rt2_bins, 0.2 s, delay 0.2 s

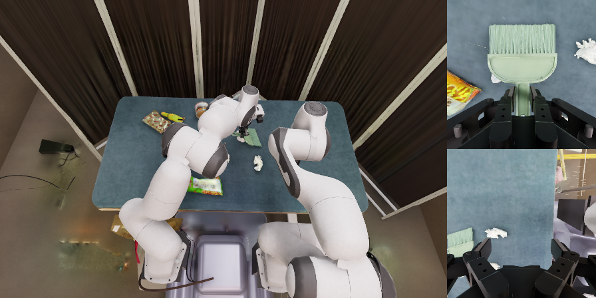R 334 -255 311, 2 -1 -100, -100 -1 -2, 85. L 582 -68 92, -2 3 -100, -95 -31 1, 21. Camera -183 8 1253, 49 1 -87, 6 -100 2

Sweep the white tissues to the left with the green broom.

0 128 128 128 128 128 128 0 123 140 145 128 128 128 254
